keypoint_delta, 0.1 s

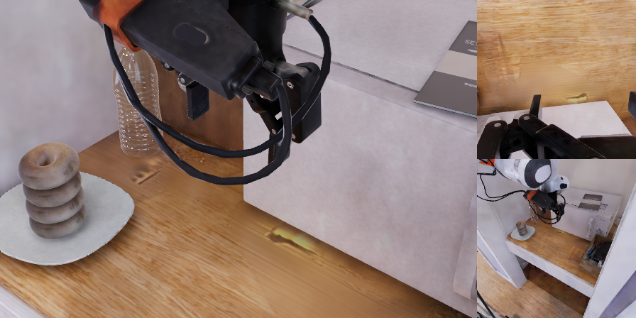R -1 354 543, -1 99 16, -76 -11 65, 88. Camera 641, 0 57 82, 100 0 0

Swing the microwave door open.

R534506500513496505510502502
